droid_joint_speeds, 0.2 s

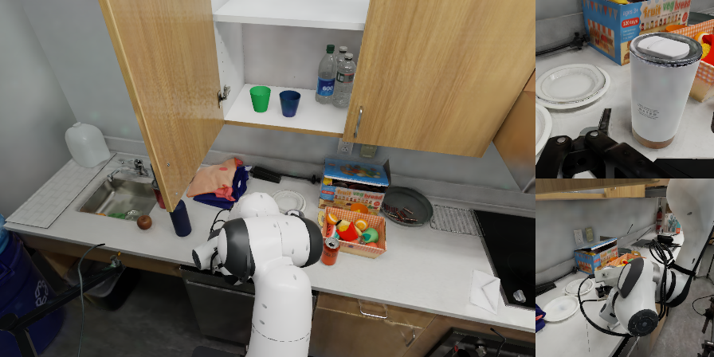R joints 4 32 28 -124 -110 104 -29, 617 131 142, 75 -58 -31, -61 -79 -1, 88. Camera -143 -23 1122, 72 16 -67, 22 -98 0

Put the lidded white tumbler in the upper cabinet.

[0.04, 0.16, -0.02, 0.08, 0.01, -0.06, 0.05, 0.00]
